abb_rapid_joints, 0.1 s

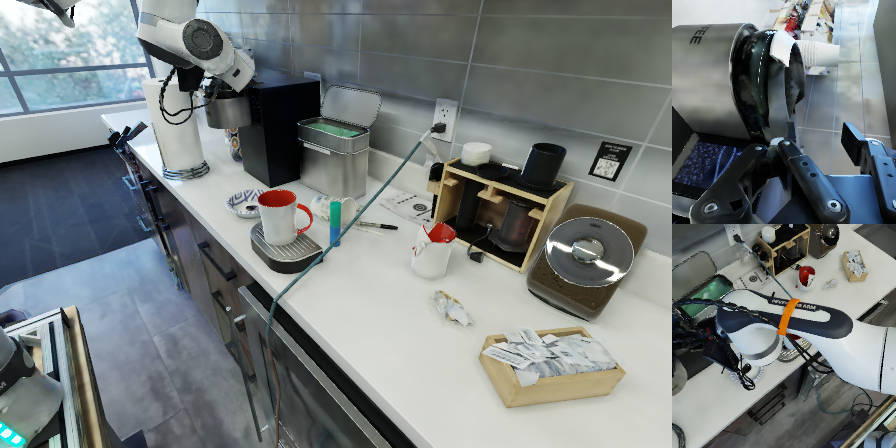R joints -10 9 40 -105 93 152 -20, 648 413 382, 47 84 -26, 14 22 96, 47. Camera 241 -588 511, 53 66 -54, 78 -62 1
MoveAbsJ [-9.6,8.8,40.2,-105.2,93.2,152.2,-19.7], vmax, fine, tool0;
g_MoveTo 46.9;

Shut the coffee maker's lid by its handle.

MoveAbsJ [-11.7,2.4,39.1,-108.4,92.8,147.1,-16.7], vmax, fine, tool0;
g_MoveTo 67.2;
